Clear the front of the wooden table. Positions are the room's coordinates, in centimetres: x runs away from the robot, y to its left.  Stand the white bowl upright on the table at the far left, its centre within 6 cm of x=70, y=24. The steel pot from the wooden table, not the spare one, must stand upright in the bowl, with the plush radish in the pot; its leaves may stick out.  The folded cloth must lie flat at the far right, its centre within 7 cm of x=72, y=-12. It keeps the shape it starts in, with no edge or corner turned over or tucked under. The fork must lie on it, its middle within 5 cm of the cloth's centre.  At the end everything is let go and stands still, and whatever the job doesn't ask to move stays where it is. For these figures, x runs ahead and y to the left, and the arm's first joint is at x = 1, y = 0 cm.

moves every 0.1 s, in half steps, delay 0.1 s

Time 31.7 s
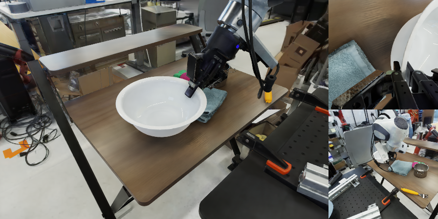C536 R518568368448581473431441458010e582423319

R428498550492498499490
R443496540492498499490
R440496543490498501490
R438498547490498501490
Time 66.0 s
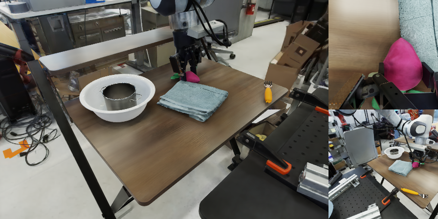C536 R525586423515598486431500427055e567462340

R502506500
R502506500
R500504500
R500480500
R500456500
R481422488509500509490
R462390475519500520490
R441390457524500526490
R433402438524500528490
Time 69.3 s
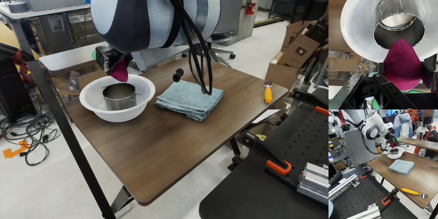C536 R471557382457581541433502426055e563438305

R483504513501504508490
R481496515501504508490
R479492514501504508490
R479486514501504508490
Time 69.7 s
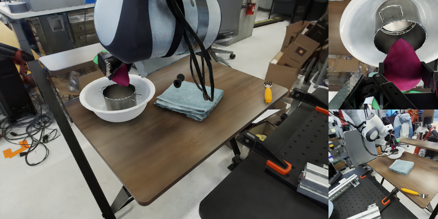C536 R471559382457580541433502426055e562439306

R479486516501504508490
R479486516501504508490
R479486514502504506490
R483488513500504506490
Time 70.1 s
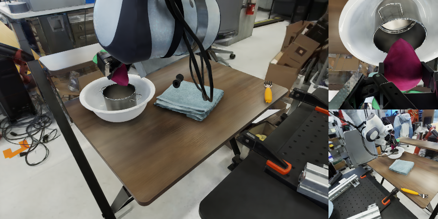C536 R471559382456580542432502427054e562439307

R487494509
R496498506
hold
hold
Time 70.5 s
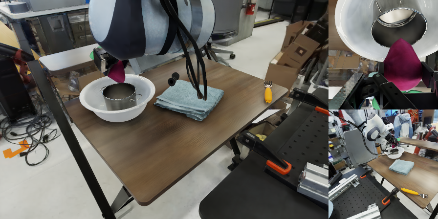C536 R469557384455579543431500428054e562440307

hold
hold
hold
hold
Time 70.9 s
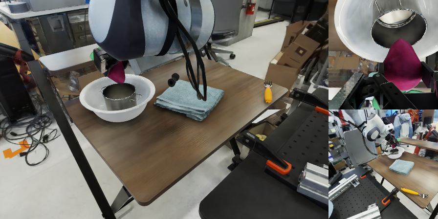C536 R469558384455579542431500428054e562440307

hold
R502520500
R502540498
R502542500
R500546502
R496544504
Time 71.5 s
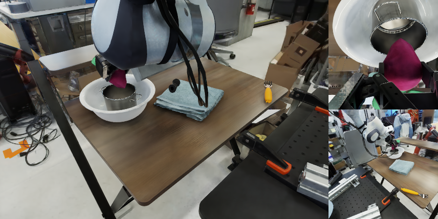C536 R469562383456579542430499428054e561442309

R494540504
R494536506
R494528506
R492522505
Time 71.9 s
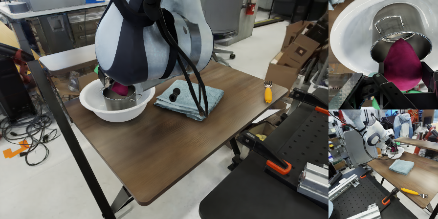C536 R470568383456579542430499429054e559446311

R492520503
R492520503
R492522503502494498490
R494518504502494498490
